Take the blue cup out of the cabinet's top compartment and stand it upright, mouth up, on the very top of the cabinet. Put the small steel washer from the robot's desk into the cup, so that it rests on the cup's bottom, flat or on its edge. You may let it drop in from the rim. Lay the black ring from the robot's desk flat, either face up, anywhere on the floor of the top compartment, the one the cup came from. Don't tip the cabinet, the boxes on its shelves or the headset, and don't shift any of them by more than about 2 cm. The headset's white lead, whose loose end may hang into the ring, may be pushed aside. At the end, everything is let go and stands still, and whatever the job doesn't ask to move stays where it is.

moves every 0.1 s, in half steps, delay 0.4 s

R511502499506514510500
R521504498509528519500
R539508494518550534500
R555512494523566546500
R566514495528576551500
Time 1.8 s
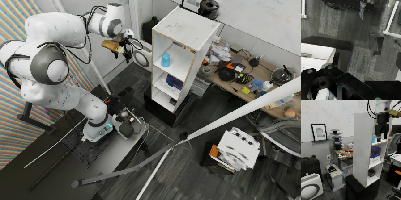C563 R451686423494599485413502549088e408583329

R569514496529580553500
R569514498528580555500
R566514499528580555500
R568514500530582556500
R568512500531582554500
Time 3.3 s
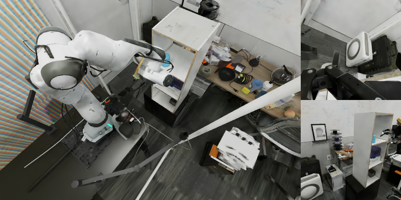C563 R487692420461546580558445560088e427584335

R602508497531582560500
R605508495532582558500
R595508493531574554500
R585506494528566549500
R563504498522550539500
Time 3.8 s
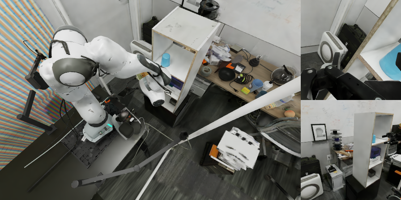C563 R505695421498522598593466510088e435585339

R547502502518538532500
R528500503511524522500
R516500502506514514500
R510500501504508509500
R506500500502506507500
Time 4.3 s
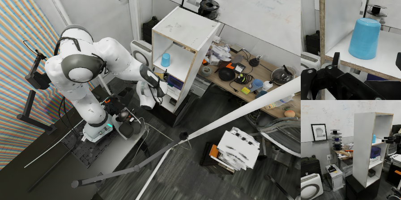C563 R520697419533511594595493468088e438587343

R506500500501506504500
R504500501501504504500
hold
hold
hold
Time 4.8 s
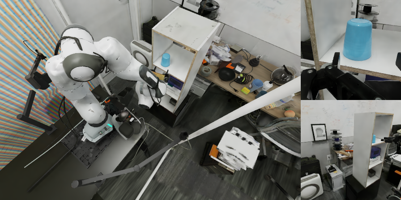C563 R522697419537510592593498463088e439587344

hold
hold
hold
R510504532505500497500
R518510563512498495500
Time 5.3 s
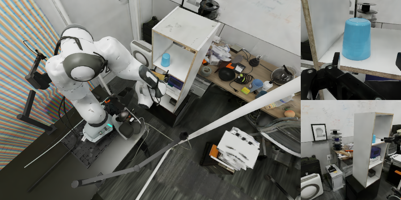C563 R522697420538511592593500462088e439587344

R526516594517496492500
R536528613517494490500
R542534611511494491500
R546532606506496491500
R544524589502498492500
R540514573502498492500
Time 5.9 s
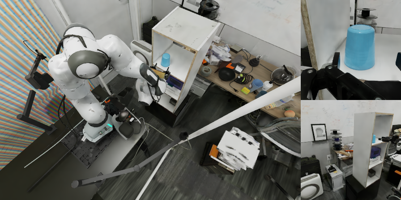C563 R524696429538504592592502462088e442589349

R531512546500498494500
R525512523
R518512509
R514512504
R510510501
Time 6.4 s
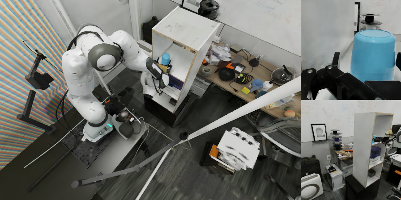C563 R529698446536500593593502464088e448595359

R510510501
R508508500
R505504497
R503502497
R501498496
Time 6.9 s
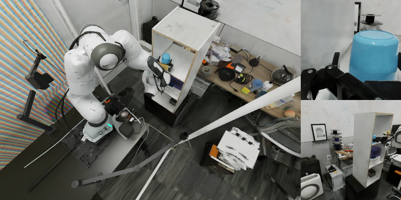C563 R531699447536500593593501464088e450596361

R501496496
R501496498
R499496498
R498496499
R498496499
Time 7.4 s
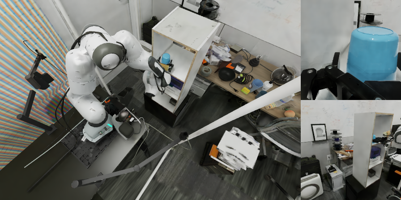C563 R531701447536501593593500464088e450597362

R498496499
R498496499
R498496499
R498496499502500501460
R498496499502500501460
R498496499502500501460
R498498499502500501460
R499498498500500500460
R499500498500500500460
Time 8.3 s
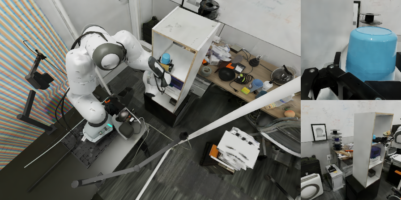C563 R532700447536500593593500464074e451597362

R499500498500500500460
hold
hold
hold
hold
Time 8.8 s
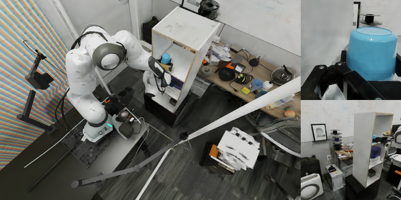C563 R532700447536500593593500464069e450596361

R492474485
R487450472499500496490
R471432432493500481490
R456424395486500467490
R440420363479500455490
R430418346475500448490
R432408363470500434490
R436398383465500422490
R450394424462500413490
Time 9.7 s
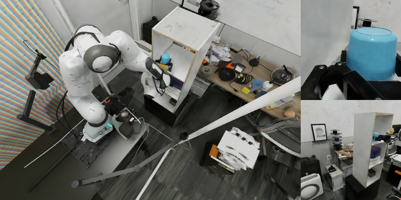C563 R529691436537499593592486463069e443591352

R463394453460498410490
R474398474459498408490
R479404484457498407490
R485408488455500407490
R487410488455500407490
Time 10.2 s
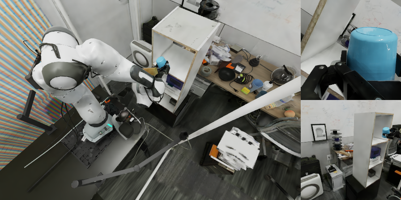C563 R521675416538499593574440470069e425584332

R489410487455500405490
R492410485457502405490
R494410486457502405490
R495410486455502405490
R497410487455502405490
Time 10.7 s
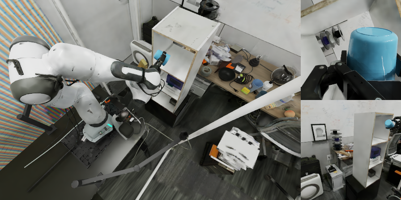C563 R518657414537500593526404489069e407584321

R501408488455502405490
R503408488455504405490
R505408489455504405490
R505408491453504404490
R506406491453504404490
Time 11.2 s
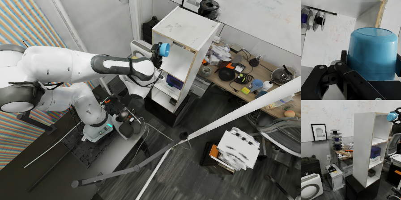C563 R516641413538499592468406512069e394587316

R514410504455504405490
R520414518455504405490
R542440565459504416490
R562464606464504428490
R582492640470504448490
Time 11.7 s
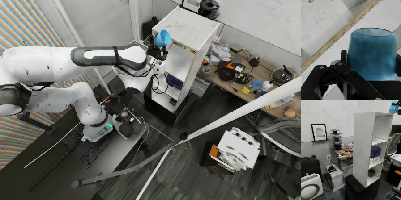C563 R515624411539498592423446532069e386589316

R600514660479504463490
R602528650484504475490
R599530633487504480490
R581536592491504487490
R563540559494504492490
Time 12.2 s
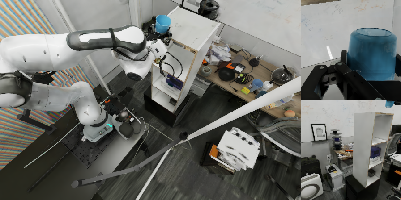C563 R519616427539498592408490539069e390587322

R545536531495504495490
R533528517497504495490
R524512513
R518504509
R516504509
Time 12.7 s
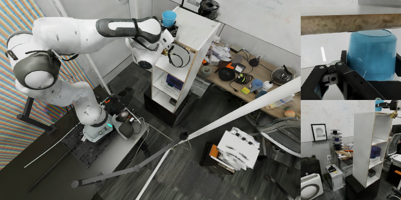C563 R529624443539500592408498539069e406583332

R516504509
R516504509
R516504509
R516504509
R514504508
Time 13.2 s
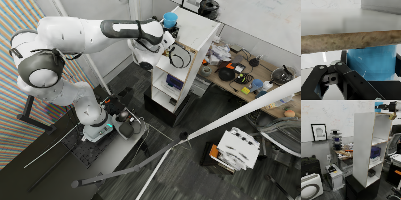C563 R529625443540500592408499540069e409582333

R509504506
R505504504
R502504501
R499504498
R499504498
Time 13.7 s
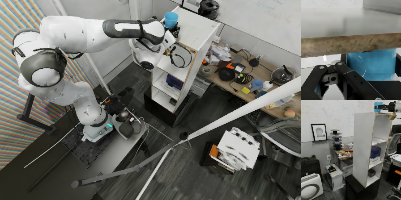C563 R531625444540499592408500540069e410582334

R497504497
R497504497
R497504497
R497504497
R497504497
R497504497
R497504497499500502519
R497504497499500502519
R497504497499500502519
R496496499500500500512
R497486503
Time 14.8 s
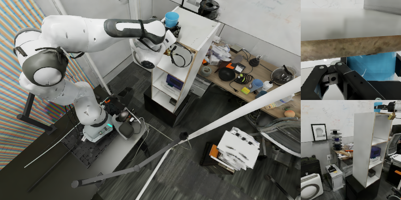C563 R532625445540500592408500540069e411582335

R497482503
R497482503
R499484502
R499488502
R501494502
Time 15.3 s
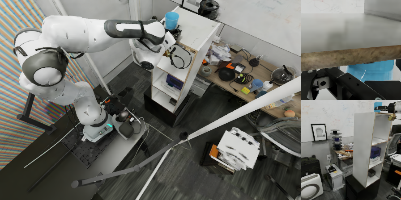C563 R532628444541502591409500541088e411582335

hold
hold
R487500472
R474498443
R454494396
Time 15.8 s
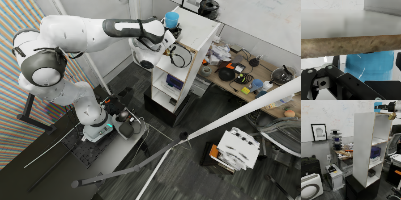C563 R531626444541501591409501541088e409582334

R433492357
R404514343495490511500
R380538347488482522500
R365586395474468541500
R359622439464460557500
R363650477457454567500
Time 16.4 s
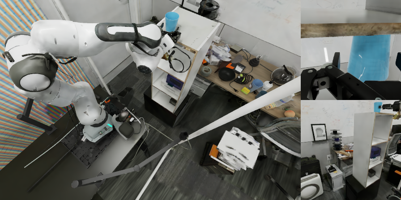C563 R528625430542502591409501542088e401584329

R375664495453452572500
R385668498451454574500
R391670495447456575500
R395668488443460572500
R398662485439464571500
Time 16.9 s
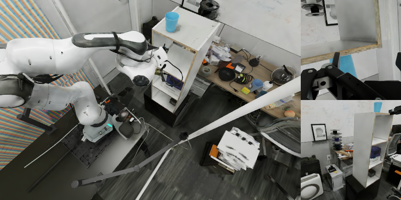C563 R505644418515532594405479522088e389587321

R400656479435468565490
R397654474429472562490
R396650463422478558484
R392646456419482553492
R390640447415486547484
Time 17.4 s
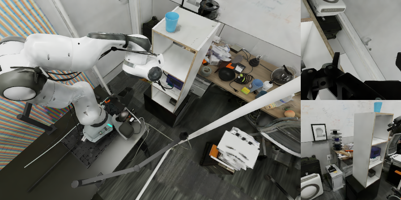C563 R484674416473560575417446514085e400584327

R388634440412488542490
R387632434409488537482
R386630430408488535490
R387626420410484519487
R387622411411478507495
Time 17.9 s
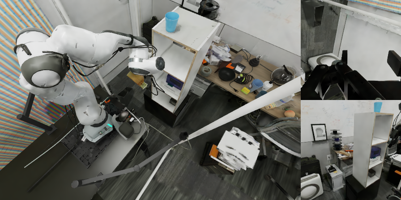C563 R463702408446576535433435536059e414583336

R392614400417468484494
R394606388424458467500
R402590388435454457500
R412574391444454454500
R435554410459462460500
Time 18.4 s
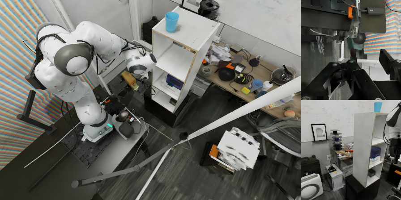C563 R443725394437576485433456560043e426584346

R455540428469470469500
R480524451481484480500
R496514470489492489500
R503508480493498494500
R505506483
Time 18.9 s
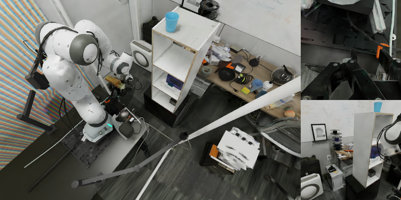C563 R426738378465576446412493547042e426586354

R504504485
R504504485
R502502486
R501502490
R502502494
